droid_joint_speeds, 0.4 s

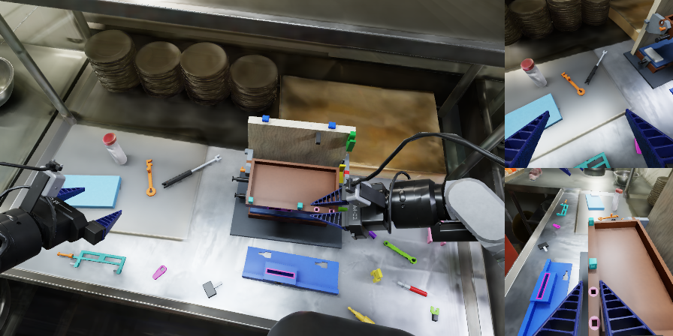R joints -66 -62 51 -89 48 -57 17, 420 -20 161, -2 89 -46, 99 7 9, 24. L joints 46 67 58 -121 109 50 117, 342 425 190, 76 -29 -58, -34 -94 2, 103. Camera 95 54 851, 50 10 -86, 19 -98 0

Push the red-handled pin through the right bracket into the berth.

[-0.04, -0.38, -0.25, 0.11, -0.27, -0.47, -0.05, 0.76, 0.00, 0.00, 0.00, 0.00, 0.00, 0.00, 0.00, 0.00]
